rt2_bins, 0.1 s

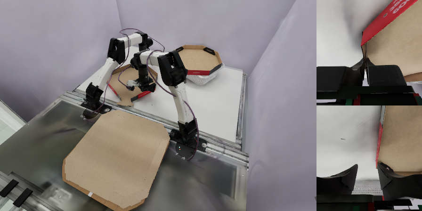R 224 27 67, 0 -1 -100, 49 87 -1, 56. L 485 247 25, 2 4 -100, -96 -27 -3, 5. Camera -439 -318 735, 61 26 -74, 40 -92 0

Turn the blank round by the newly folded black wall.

0 128 128 128 128 128 128 89 128 128 128 128 128 128 255
